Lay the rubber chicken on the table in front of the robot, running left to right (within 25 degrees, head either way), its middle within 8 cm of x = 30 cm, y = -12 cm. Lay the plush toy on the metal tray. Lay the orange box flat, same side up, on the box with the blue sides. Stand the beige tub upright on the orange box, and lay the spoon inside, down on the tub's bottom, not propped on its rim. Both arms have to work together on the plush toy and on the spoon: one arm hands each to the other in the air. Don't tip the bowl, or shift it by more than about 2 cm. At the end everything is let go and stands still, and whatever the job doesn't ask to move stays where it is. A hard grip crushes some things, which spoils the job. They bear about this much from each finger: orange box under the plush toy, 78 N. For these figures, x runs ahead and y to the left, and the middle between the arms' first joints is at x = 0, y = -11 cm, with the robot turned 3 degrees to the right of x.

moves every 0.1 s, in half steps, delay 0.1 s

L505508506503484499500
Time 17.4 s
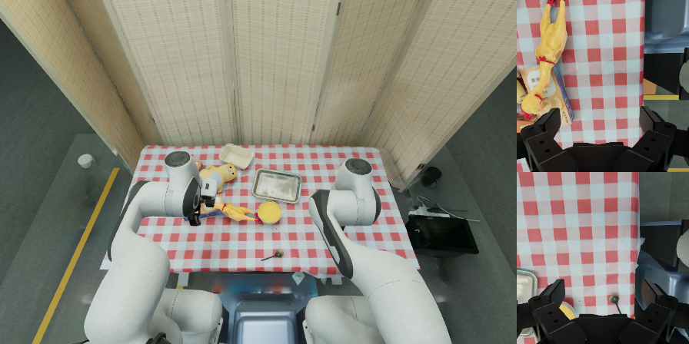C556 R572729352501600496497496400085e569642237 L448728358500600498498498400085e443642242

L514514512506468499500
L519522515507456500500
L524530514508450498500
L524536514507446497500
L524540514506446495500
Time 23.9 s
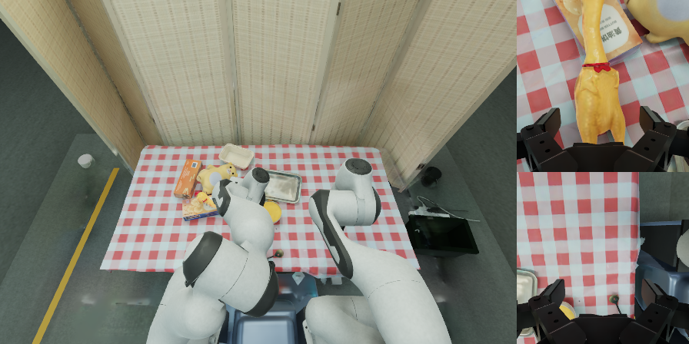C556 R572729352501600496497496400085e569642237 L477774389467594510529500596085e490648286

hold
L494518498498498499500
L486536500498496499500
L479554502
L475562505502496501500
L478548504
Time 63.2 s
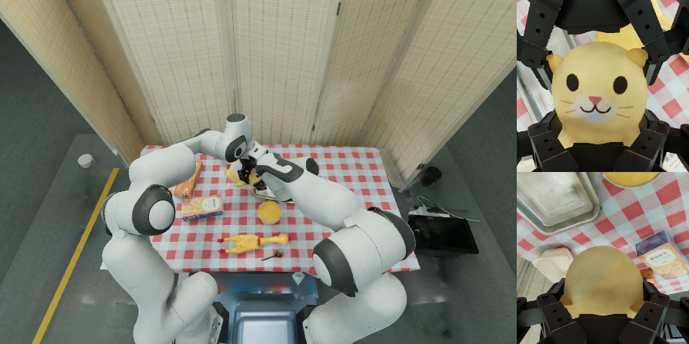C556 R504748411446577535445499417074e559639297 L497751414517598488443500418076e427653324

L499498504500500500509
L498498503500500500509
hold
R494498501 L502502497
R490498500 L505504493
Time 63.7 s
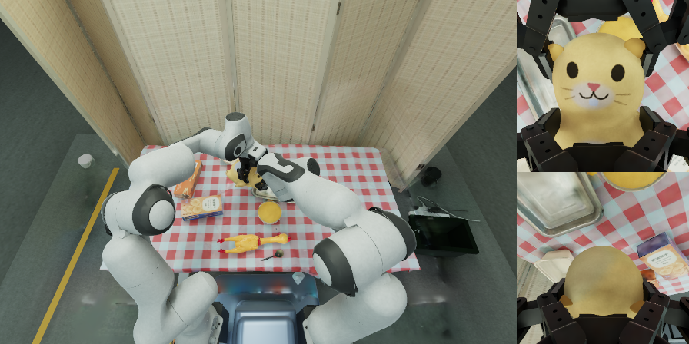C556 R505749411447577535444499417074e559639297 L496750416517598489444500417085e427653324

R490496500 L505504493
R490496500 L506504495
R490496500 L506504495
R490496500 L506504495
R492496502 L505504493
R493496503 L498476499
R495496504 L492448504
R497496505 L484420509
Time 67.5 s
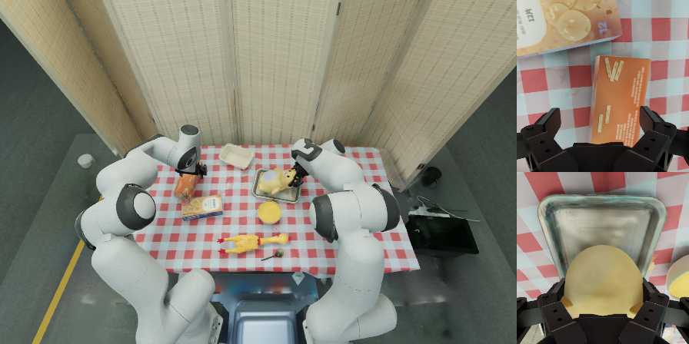C556 R541776428450586509482500402074e564654326 L419773428481598498402481504085e410659324

R506522512 L472516509505516506500
R508522510 L474516509507512505500
R504518508 L477514508508512503500
R501510506 L479514510508510503500
R499504502 L478512507508510503500
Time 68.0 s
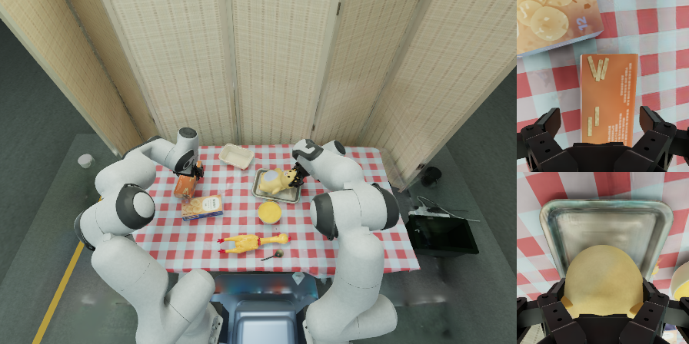C556 R542778430450586510481501402074e565656328 L414775428478598500403478511085e409660324

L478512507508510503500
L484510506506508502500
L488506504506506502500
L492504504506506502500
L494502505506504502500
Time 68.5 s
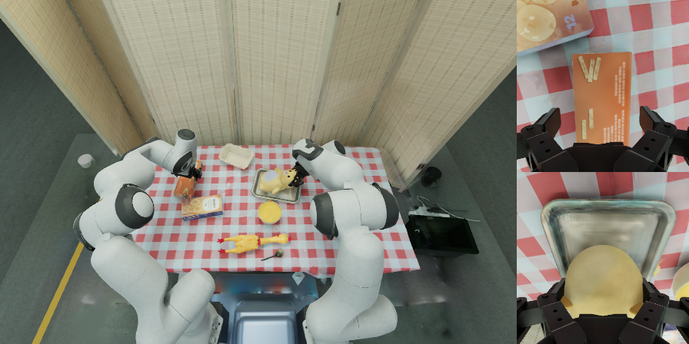C556 R542779430449586510481501402074e565656328 L412777429477597501404477514085e408661324

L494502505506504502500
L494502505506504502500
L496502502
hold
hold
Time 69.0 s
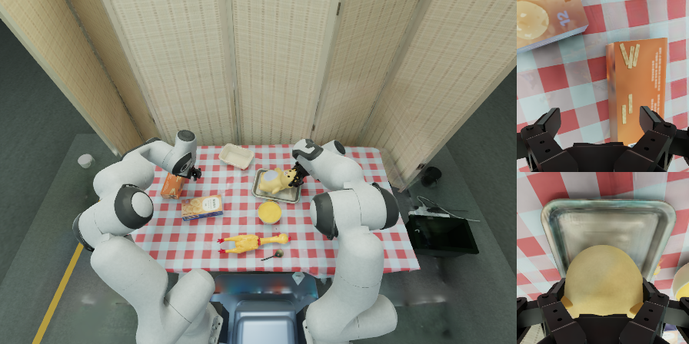C556 R542779430449586510481501402074e565656328 L411777430476597503404476516085e408661324

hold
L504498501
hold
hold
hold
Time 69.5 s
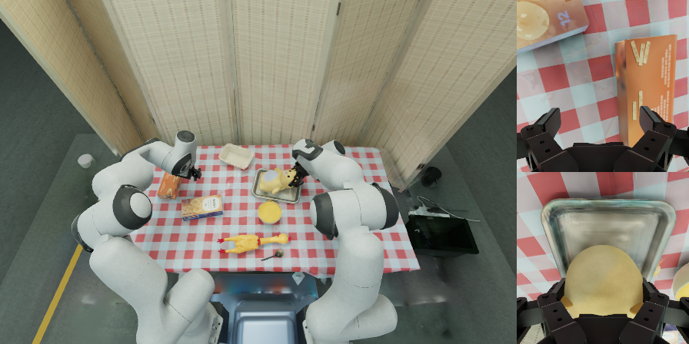C556 R542779430450586510481501402074e565656328 L411777429477597504404476516085e407661323

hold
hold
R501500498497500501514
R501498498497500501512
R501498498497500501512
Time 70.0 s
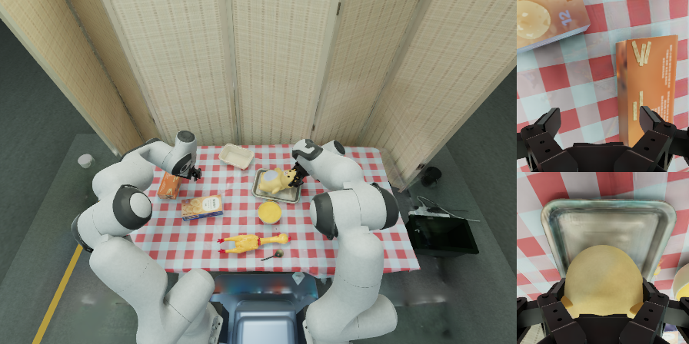C556 R542779430450586510481501402076e565656328 L411777429477597504404476516085e407661323

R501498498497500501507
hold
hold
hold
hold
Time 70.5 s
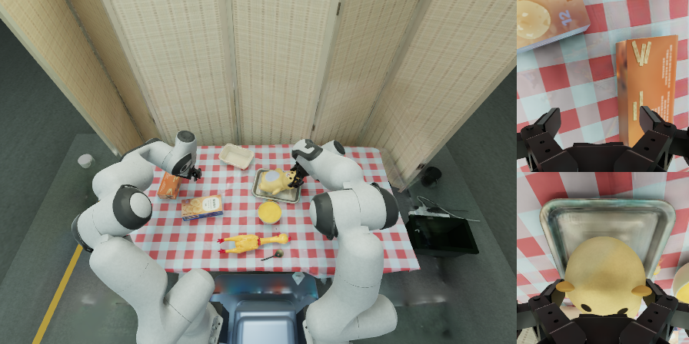C556 R542779430450586510481500402085e565656328 L411777429477597504404476516085e407661323

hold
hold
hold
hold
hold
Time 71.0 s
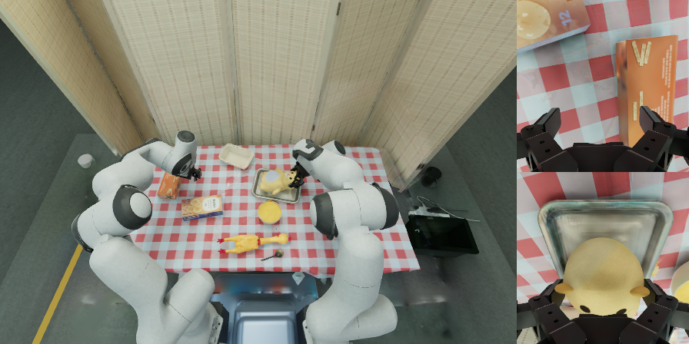C556 R542779430449586509481500402085e565656328 L411777429477597504404476516085e407661323

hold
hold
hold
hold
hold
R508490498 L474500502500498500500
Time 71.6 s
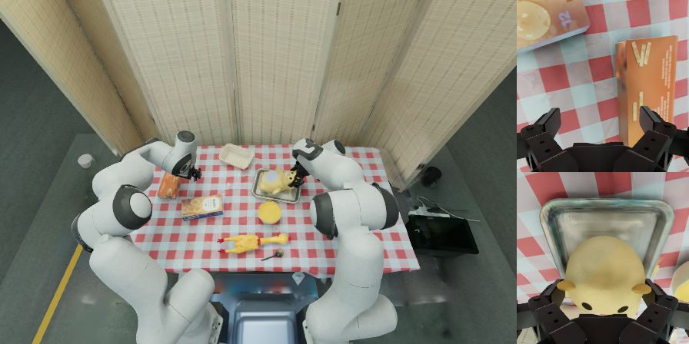C556 R542778430449586509481500402085e565656328 L411777429476597504404476516085e407661323

R515476496 L450500499500496500500
R525458495 L422500500500494500500
R531442490 L402496501501494498500
R531436487 L407496504
R530426470502498501500 L421496506502498497500
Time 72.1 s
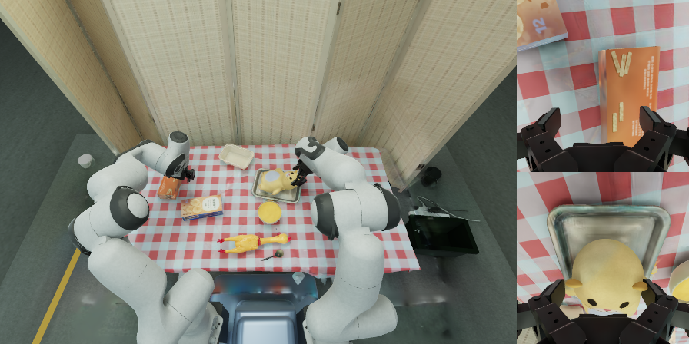C556 R545775430450586509482499402085e566655327 L401777428475597502404475511085e405661322

R531420451502496501500 L435498509
R529430444 L456500514501500496500
R511458420502492501500 L477502516
R492486402501488498500 L491502516502504494500
R478510388501484498500 L500502514501504496500
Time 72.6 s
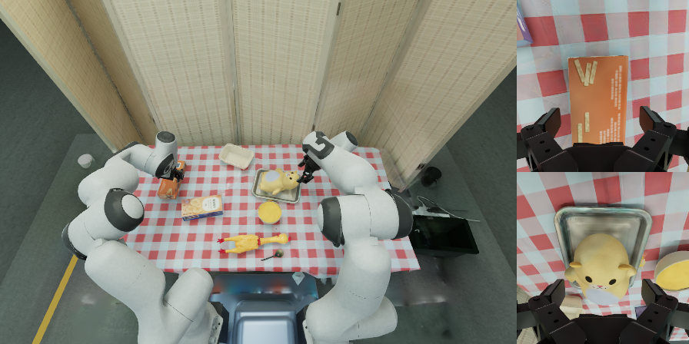C556 R550764426450586508484500401085e567649320 L390777427475597502404475508085e402662320

R476512408503486499500 L501500513501504496500
R473514409504486498500 L501498513501504496500
R475514410508486496500 L500498514501504496500
R473516401508484496500 L501498513
R480508420508488496500 L503500509
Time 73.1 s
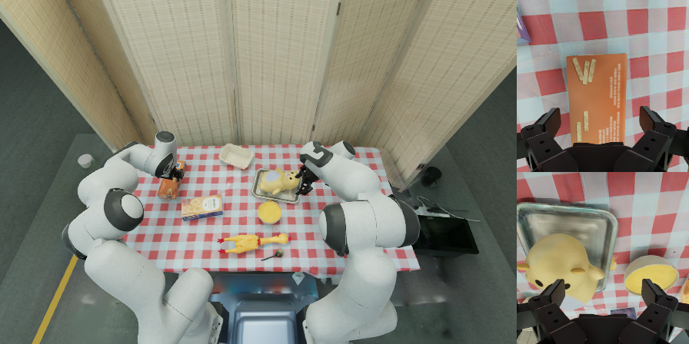C556 R546768411450587501492497400085e567645313 L389777428475597502404475509085e402662320

R479508415508486496500 L507502505
R478508412509486497500 L508500503
R475514402511484495500 L507500500
R483508420509488497500 L506498499
R479510418508488496500 L504498498
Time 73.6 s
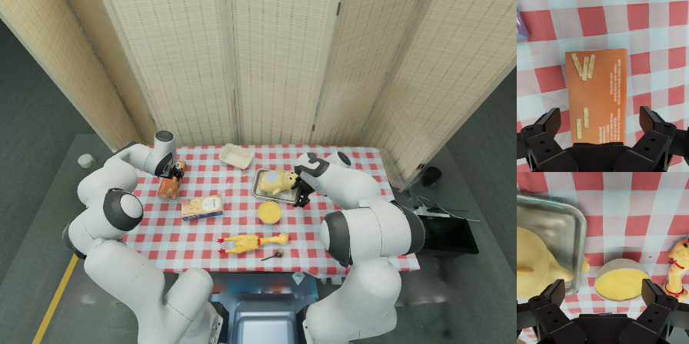C556 R541772397451587497501497400085e566642307 L389777429476597503403476510085e401663321

R477508414509486497500
R474512404509484497500
R481508421509488497500
R481510419509488497500
R479510415509488497500 L498498499
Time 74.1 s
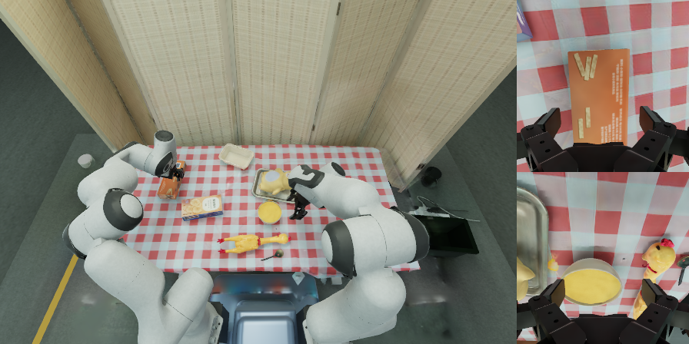C556 R537775384454588492509496400085e566640302 L390777429477597502403477510085e401663321

R476514405509486497500 L498498499
R480508423510490500500 L498498499
R480508420510490500500 L498498499
R478508419510490500500 L498498499
R473512409510488500500 L498498499
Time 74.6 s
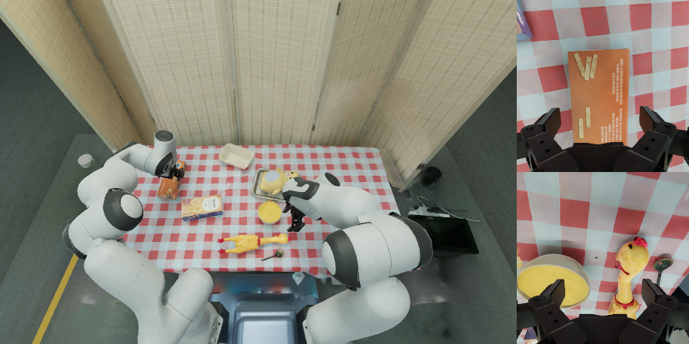C556 R533779371457589488518496402085e565638297 L390777429477597502403477510085e401663321

R480508428512492501500 L498498499
R479508422512490501500 L498498499
R481510421512490501500 L498498499
R481510419510490500500 L497498498
R485508427510492500500 L498498499
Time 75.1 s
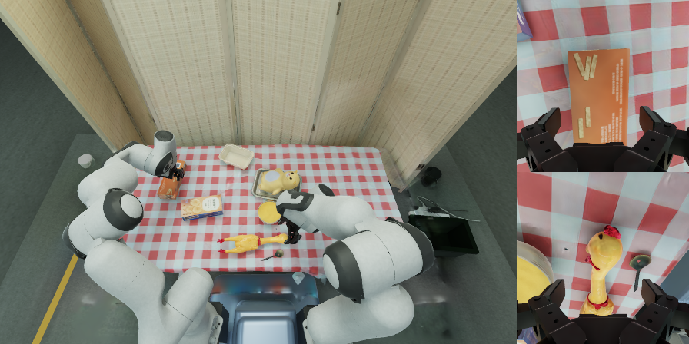C556 R528782357458590485526496404085e564637292 L390777429477597502403477510085e401663321

R487506435510494500500 L499498497
R492504445510494500500
R493502454512496501500
R496502461512496501500
R498500464512498501500
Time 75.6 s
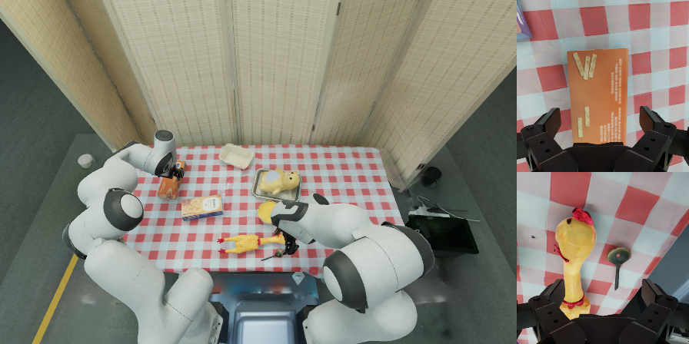C556 R525785348460590482532496405085e563636289 L390777429477597502403477510085e401663321

R500498468509498501500
R501498471509498501500
R501498474509500501500
R499498473509500501500
R502498477510500500500
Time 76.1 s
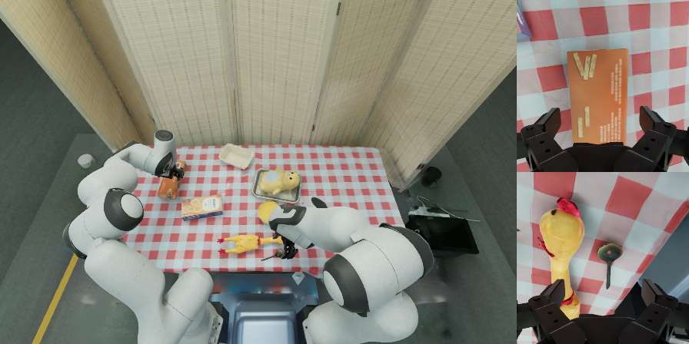C556 R524786343461590481534495406085e563636288 L390777429477597502403477510085e401663321

R503496482512500501500
R506494487512502501500
R507494490510502502500
R508494491509502501500
R508494491509502501500
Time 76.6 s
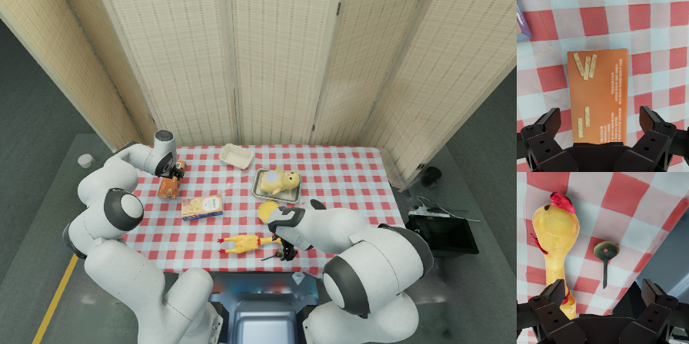C556 R523786342461590482535496406085e563636287 L390777429477597502403477510085e401663321

R507494490509502501500
R505494493506502502500
R503494495
R502496501
hold
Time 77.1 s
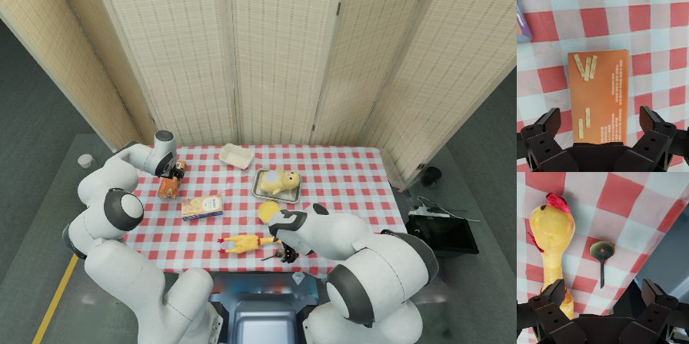C556 R524785340460591486534500406085e563635283 L390777428477597502403477510085e401663321

R499502504
R499504504
R498504503
R498504503
R498504503
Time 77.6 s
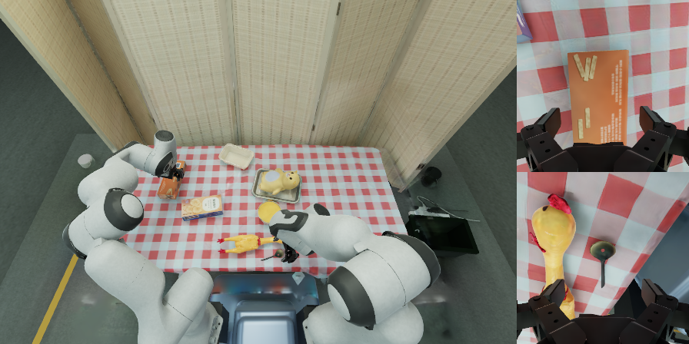C556 R524785341460591486534501406085e564635283 L390777428477597502403477510085e401663321

R496504502
R496504502
R496504502
R496504502 L500526500
R498504503 L500552500
R499504502 L499568502
R499504502 L502580508
R498504499 L501572513
R498504499 L499562519
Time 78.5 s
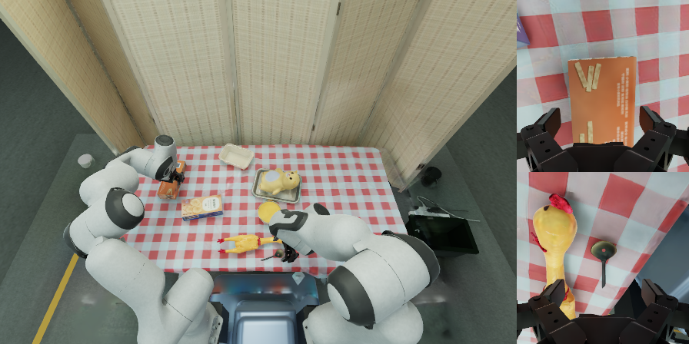C556 R524785341460591486534500406085e563635283 L390784426478598501403478510085e401665322

L491542520
L483526525505500503500
L476514527505502503500
L472510529505502503500
L470512530504506501500
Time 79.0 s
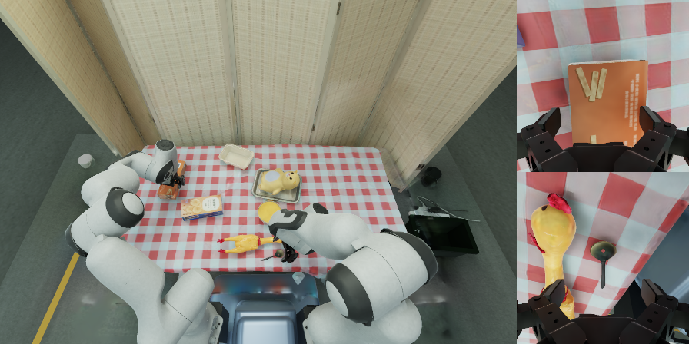C556 R524785341460590485534500406085e563635284 L389789425479598501403479510085e399667323

L470514530504510498500
L472516529502510494500
L475520529502510490500
L482520529502508487500
L487520530501506484500
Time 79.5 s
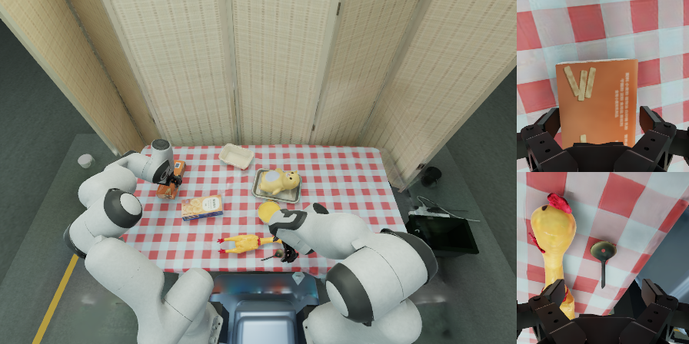C556 R524785341460590485534500406085e563635284 L385789426480598501403480513085e398668323

L491520528500506483500
L491520528500506483500
L492520526499504480500
L493520524499504480500
L492524522498504479500
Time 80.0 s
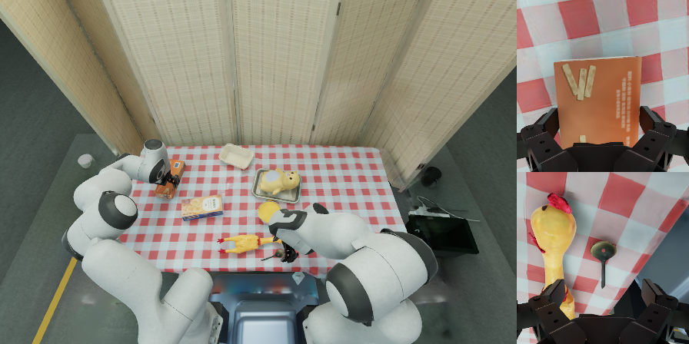C556 R524785341460590485534500406085e563635284 L383791428487599502402487517085e394672322

L494528520497502476500
L496530519496502478500
L497526518496500481500e475548512
L497522518497500486500
L497514518498500492500
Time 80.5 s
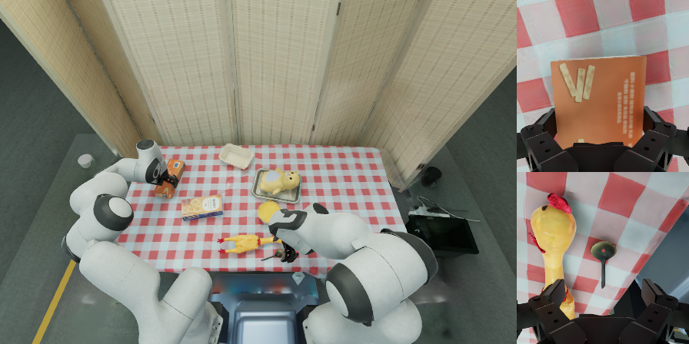C556 R524785341460590485534500406085e563635284 L383793428497600501402497518085e391676322

L499510516
L497508515
L497508515
L500508514
L501508513
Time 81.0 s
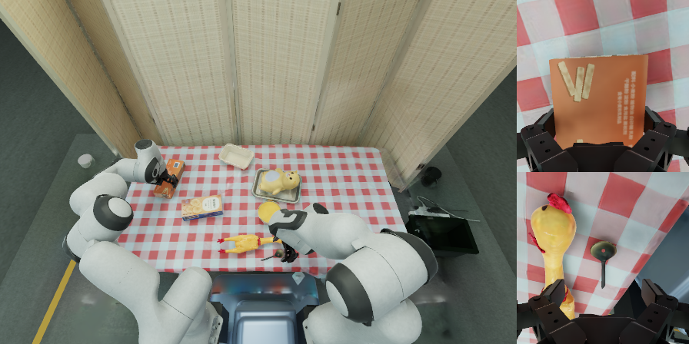C556 R524785341460590485534500406085e563635284 L382794429499600500402499518085e390677323

L502506511
L501504506
hold
hold
L499496497
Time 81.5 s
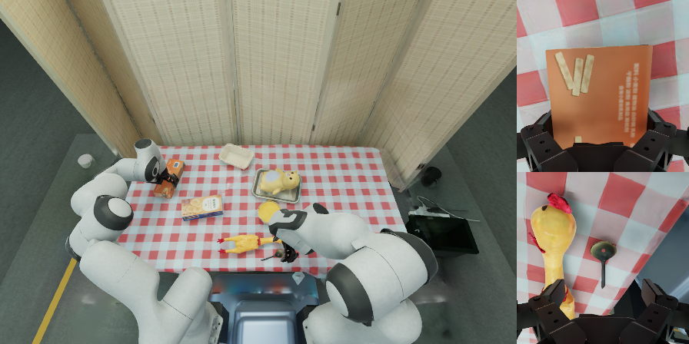C556 R524785341460590485534500406085e563635284 L383795430501600500402501518085e389680324

L499496497
L498496496
L498496496
L498496496
L498496496
L498496496
L498496496499502502460
L498496496499502502460
L498498496499500502460
L501506496500500500460
